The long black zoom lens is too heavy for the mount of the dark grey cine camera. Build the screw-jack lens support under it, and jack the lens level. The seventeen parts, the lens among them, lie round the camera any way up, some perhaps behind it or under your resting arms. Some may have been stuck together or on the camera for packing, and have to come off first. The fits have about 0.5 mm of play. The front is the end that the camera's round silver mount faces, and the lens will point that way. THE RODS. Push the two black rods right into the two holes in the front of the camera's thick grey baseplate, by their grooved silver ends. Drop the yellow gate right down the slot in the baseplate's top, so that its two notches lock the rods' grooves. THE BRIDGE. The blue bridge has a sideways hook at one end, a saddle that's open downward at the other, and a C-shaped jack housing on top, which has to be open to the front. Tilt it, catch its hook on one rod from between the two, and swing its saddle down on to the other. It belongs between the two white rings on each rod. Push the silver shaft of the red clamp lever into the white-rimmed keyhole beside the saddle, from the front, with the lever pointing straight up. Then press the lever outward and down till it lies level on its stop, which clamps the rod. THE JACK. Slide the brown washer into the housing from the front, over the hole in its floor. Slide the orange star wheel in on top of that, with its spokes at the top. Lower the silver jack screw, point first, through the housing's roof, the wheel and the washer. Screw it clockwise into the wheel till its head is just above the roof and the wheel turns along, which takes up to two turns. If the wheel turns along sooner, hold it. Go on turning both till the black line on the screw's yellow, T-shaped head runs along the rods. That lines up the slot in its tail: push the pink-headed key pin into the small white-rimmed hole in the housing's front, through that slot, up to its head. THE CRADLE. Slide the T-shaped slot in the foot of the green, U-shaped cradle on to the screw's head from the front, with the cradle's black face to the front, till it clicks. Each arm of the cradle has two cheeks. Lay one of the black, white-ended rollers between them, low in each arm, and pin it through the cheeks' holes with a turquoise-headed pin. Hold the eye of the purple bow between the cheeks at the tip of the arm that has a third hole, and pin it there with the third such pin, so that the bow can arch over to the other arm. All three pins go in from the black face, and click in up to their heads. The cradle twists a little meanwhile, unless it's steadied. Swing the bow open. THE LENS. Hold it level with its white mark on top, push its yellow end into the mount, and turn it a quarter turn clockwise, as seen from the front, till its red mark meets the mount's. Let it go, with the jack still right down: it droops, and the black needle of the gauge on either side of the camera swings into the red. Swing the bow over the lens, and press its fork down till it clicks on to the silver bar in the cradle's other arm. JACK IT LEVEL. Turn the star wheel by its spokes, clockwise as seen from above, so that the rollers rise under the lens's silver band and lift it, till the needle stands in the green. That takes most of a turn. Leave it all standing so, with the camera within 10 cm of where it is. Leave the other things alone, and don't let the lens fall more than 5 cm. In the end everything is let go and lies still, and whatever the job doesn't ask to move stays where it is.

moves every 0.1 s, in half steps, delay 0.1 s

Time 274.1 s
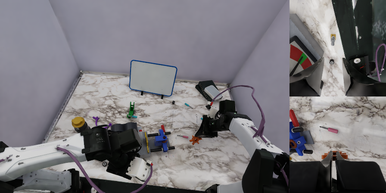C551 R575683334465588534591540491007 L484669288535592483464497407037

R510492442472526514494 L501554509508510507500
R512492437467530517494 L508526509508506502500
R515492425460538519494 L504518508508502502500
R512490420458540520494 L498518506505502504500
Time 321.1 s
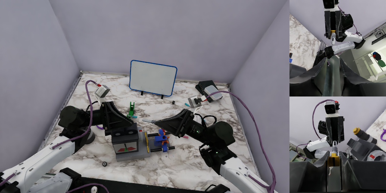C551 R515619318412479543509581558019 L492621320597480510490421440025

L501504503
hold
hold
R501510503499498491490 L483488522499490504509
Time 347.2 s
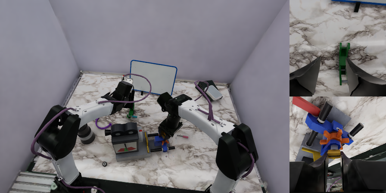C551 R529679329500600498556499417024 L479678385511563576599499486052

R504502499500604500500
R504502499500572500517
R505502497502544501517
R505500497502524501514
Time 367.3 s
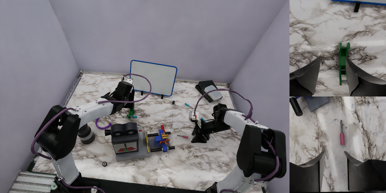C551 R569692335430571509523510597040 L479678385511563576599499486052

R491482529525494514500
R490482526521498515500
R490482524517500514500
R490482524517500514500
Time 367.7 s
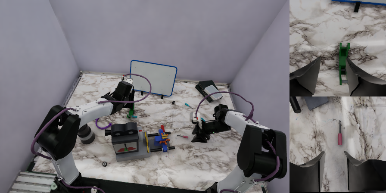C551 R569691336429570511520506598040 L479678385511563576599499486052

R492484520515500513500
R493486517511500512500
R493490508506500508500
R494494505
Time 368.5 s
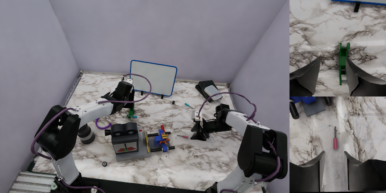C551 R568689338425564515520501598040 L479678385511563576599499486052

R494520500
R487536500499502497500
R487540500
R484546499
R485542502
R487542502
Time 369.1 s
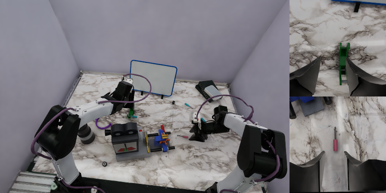C551 R566693339425564517521498598040 L479678385511563576599499486052

R490540499492504500500
R490540497492504500500
R491540495492502500500
R490542493490502499500
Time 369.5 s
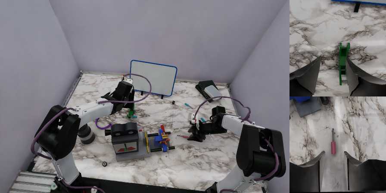C551 R565696340425564518522497598040 L479678385511563576599499486052

R489542495490500499500
R490538493490502499500
R492532491490502499500
R495526490490502499500
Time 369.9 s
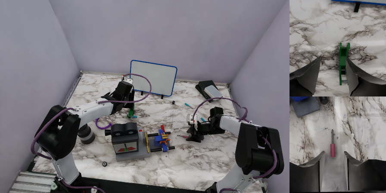C551 R564698340425564518522498598040 L479678385511563576599499486052

R497524491492502500500
R497524491492500500500
R497524489490500499500
R497520489490500499500
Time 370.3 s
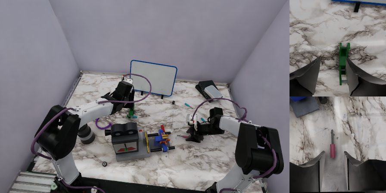C551 R564699340425564518522499598040 L479678385511563576599499486052

R499514491494500498500
R501506496
R503504497
R503502499
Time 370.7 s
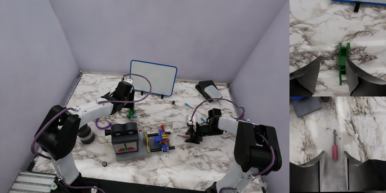C551 R563701339425564516522501598040 L479678385511563576599499486052

R503504499
R503502499
R503502499499500497460
R503502499499500497460
R503502497499500497474
R501502496498500499491
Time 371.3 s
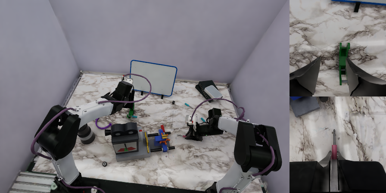C551 R563701340425564517522500598010 L479678385511563576599499486052

R501502496499500497491
R501502496498500499491
R501502496
R501502496
R501502496
R501502496
R501502496
R501502496
R501502496
R501502496
R501474496
R501446496
R498418493499496497491
R492390498503492499491
R477390499506476500491
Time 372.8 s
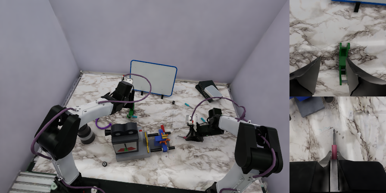C551 R563696338426566514522504598010 L479678385511563576599499486052

R462406486506464502491
R453450470501452503491
R452484460499448504491
R468498469499460504491
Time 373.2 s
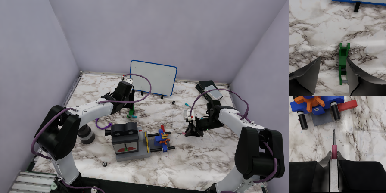C551 R557686336425566501503502600010 L479678385511563576599499486052

R475510480501470504491
R480508492505480506491
R480508498507484504491
R480510498505486506491
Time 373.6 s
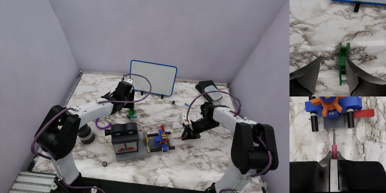C551 R554690332425565491491503600010 L479678385511563576599499486052

R484510499505488506491
R483506501505492506491
R480502502505496504491
R478498504505498504491
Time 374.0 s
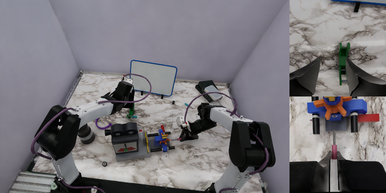C551 R552691332425565487486503599010 L479678385511563576599499486052

R476496503505498504491
R481492507505500506491
R487488508505502506491
R491486508505502506491
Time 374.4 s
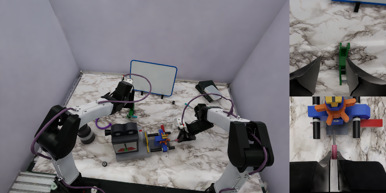C551 R549693331426565486485503599010 L479678385511563576599499486052

R494486506505502506491
R494486506503502505491
R494484506505502506491
R494484506505502506491
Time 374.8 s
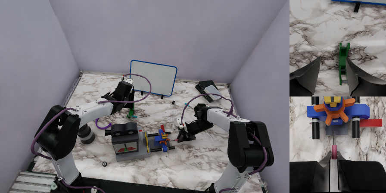C551 R549693331426565487485503599010 L479678385511563576599499486052

R494484506505500506491
R494486506505500506491
R494488505
R496490505
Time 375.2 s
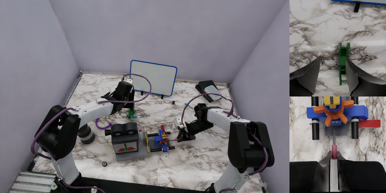C551 R549692331425565488486502599010 L479678385511563576599499486052

R497492503
R499496502
hold
hold
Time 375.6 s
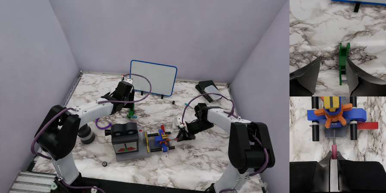C551 R548691332424564488486501599010 L479678385511563576599499486052

hold
R497498501
R493496502
R489496501
R487496502502498501491
R489496503
R494498505
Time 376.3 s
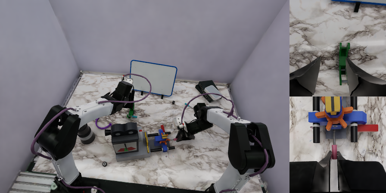C551 R547691331424564487484501599010 L479678385511563576599499486052

R496500505
R498500506
R498500506
R499500504
hold
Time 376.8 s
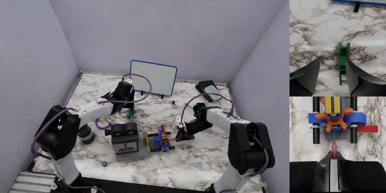C551 R547691331424564488484501599010 L479678385511563576599499486052

hold
hold
hold
hold
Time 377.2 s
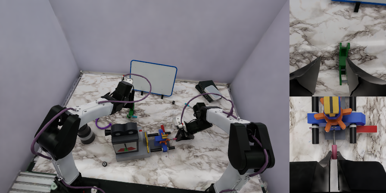C551 R547690332424564488485500599010 L479678385511563576599499486052

R498498499
hold
R494498498
R490500499
R484500497
R482502497
R485502495
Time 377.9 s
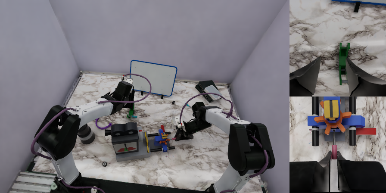C551 R545690332424564488485501599010 L479678385511563576599499486052

R481502494
R477500493
R481500494
R481500494
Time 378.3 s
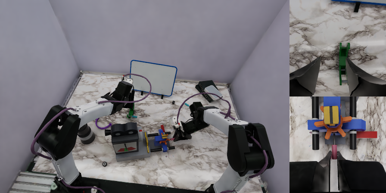C551 R543690331425565487484501599010 L479678385511563576599499486052

R481500494
R481502494
R481502494
R481500494
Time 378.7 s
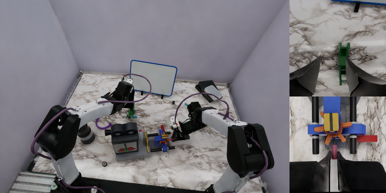C551 R541690331425565487484501599010 L479678385511563576599499486052

R483500495
R487500496
R493500496
R495500496
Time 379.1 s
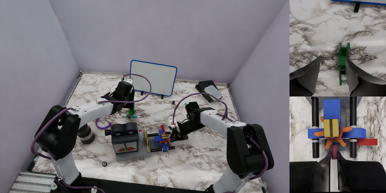C551 R539690331425565487485502599010 L479678385511563576599499486052

R495500496
R495500496
R495500496
R497500497
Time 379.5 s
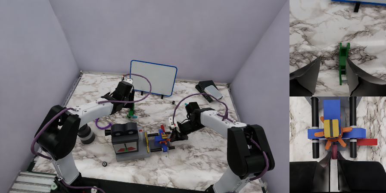C551 R539690331425565488485501599010 L479678385511563576599499486052

R497500497
R497500497
R497500497
R497500497
R497500497
R497500497
R497500497
hold
